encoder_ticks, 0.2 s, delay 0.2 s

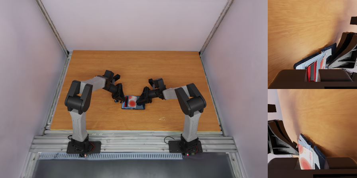R joints 22 115 54 10 -52 47, 290 -25 21, 6 87 -49, -7 -49 -87, 11. L joints -18 119 74 -33 47 -20, 300 66 28, -9 -74 -66, -3 -66 75, 0. Camera -141 14 947, 50 -1 -86, -1 -100 1
2297,3360,2659,2158,1460,2581,11,1845,3399,2885,1678,2587,1826,0

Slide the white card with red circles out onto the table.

2309,3372,2662,2181,1471,2595,12,1842,3416,2873,1688,2513,1836,0
